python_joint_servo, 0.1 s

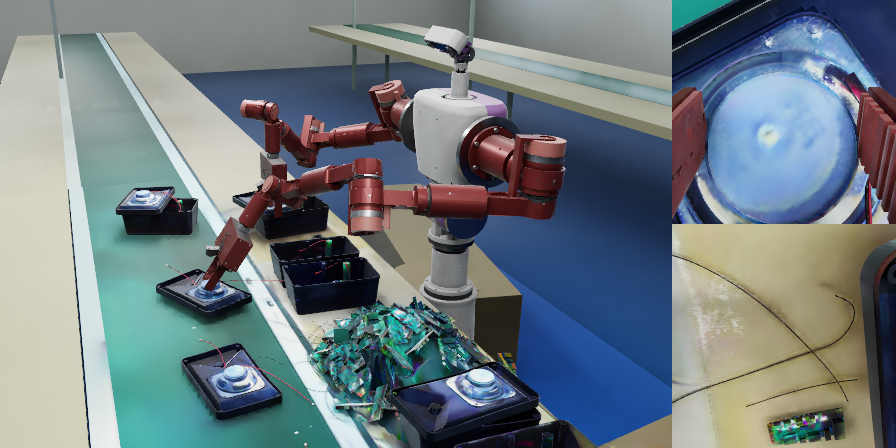R joints 157 -38 -126 -106 84 127 47, 386 -411 140, 1 0 -100, -3 -100 0, 92. L joints -4 105 26 -61 -71 59 -83, 652 -82 77, 56 -5 -83, -10 -100 0, 48. Camera 945 1677 874, -32 -88 -34, -94 34 0
right.servo_j([2.734, -0.660, -2.196, -1.851, 1.463, 2.218, 0.815])
right.gripper.move(0.092)
left.servo_j([-0.067, 1.834, 0.461, -1.062, -1.233, 1.030, -1.448])
left.gripper.move(0.048)

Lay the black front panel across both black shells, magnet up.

left.servo_j([-0.150, 1.726, 0.383, -1.228, -1.247, 1.010, -1.327])
left.gripper.move(0.006)
